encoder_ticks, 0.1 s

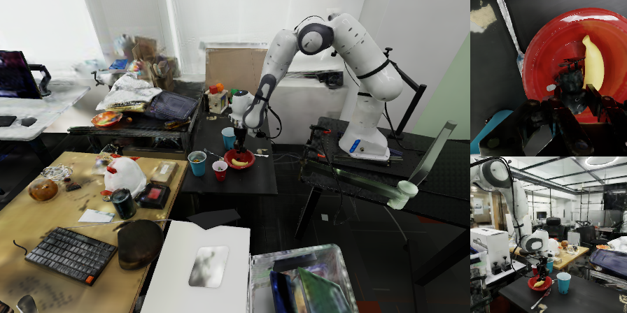R joints 9 49 -1 -115 4 164 2, 562 73 88, -1 1 -100, -1 100 1, 31. Camera 201 1063 926, 28 -71 -64, -93 -37 0
2148,2604,2032,741,2093,3915,2076,31

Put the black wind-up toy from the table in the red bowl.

2158,2607,2022,741,2103,3926,2087,0
